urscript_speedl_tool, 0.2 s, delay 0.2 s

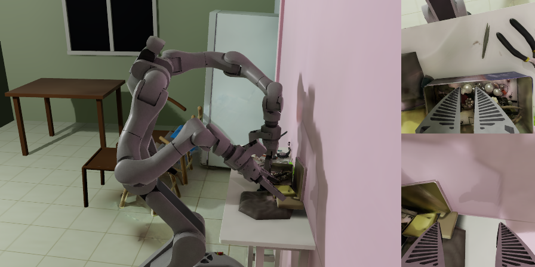R 290 679 1258, 77 63 4, 3 2 -100, 119. L 309 777 1577, 1 100 0, 34 -1 94, 29. Base. Camera 821, 0 34 94, 100 0 0

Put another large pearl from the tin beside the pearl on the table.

speedl(in_tool([0.000, 0.000, 0.000, 0.00, 0.00, 0.00]), a=5) # right
rq_move(2) # right
speedl(in_tool([0.000, 0.000, 0.041, 0.00, 0.00, 0.00]), a=5) # left
rq_move(191) # left
set_base([0.000, 0.000, 0.00])
